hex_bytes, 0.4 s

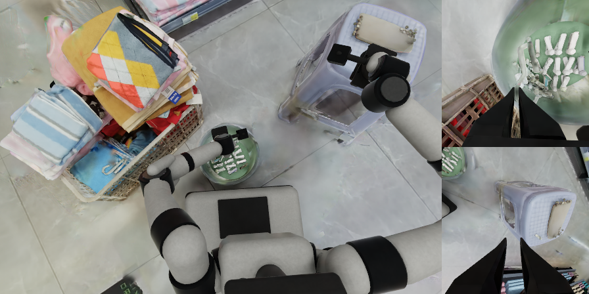R 377 640 344, 15 94 32, 39 -35 85, 23. L 1 1106 283, -3 97 25, 25 25 -94, 7. Camera 1249, 0 98 22, 100 0 0

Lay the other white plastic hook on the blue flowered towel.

800800800800800800BC976E7ED703800800800FE0
